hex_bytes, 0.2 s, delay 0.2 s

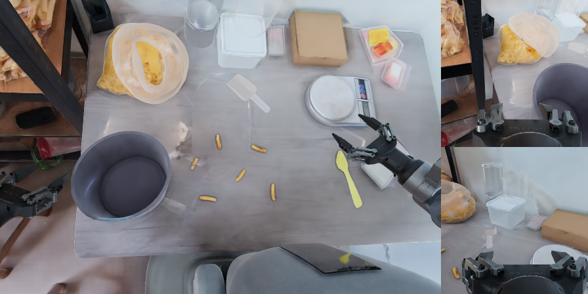R 440 710 255, -53 44 73, 81 2 58, 94. L -228 671 109, 31 72 62, 94 -14 -32, 62. Camera 854, 16 96 25, 99 -16 0

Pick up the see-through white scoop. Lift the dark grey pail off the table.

7FB7BD88B80C8157EA19F7F682E8067F57D47EC688
